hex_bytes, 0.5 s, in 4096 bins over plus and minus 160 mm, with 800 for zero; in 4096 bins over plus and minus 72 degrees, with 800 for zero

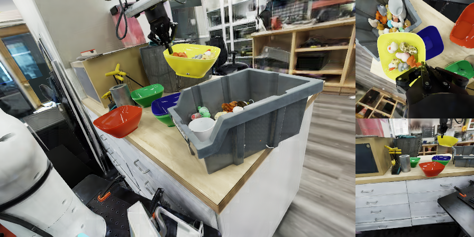R -46 61 697, 14 99 1, -93 12 36, 3. Camera 357, -11 46 88, 97 22 0

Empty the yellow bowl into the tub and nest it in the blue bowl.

8573FE5DF5827D3A41FE9
